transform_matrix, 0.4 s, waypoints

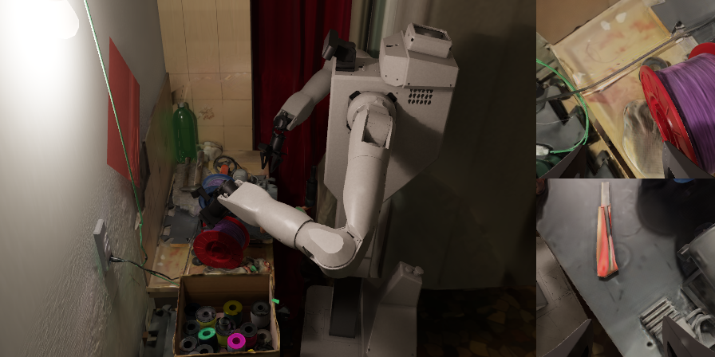R 389 -208 199, 26 46 -85, 87 -50 0, 43. L 530 296 283, 49 -22 -85, -42 -91 -1, 48. Camera 127 1578 1379, 12 -82 -56, -99 -14 0
right matrix: 0.421 0.868 0.265 0.389 0.735 -0.497 0.461 -0.208 0.532 0.000 -0.847 0.199; gripper: 0.043
left matrix: 0.765 -0.421 0.487 0.530 -0.360 -0.907 -0.219 0.296 0.534 -0.007 -0.845 0.283; gripper: 0.048

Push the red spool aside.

right matrix: 0.422 0.867 0.264 0.389 0.735 -0.498 0.461 -0.208 0.531 0.000 -0.847 0.198; gripper: 0.044
left matrix: 0.805 -0.379 0.455 0.563 -0.329 -0.925 -0.189 0.201 0.493 0.003 -0.870 0.259
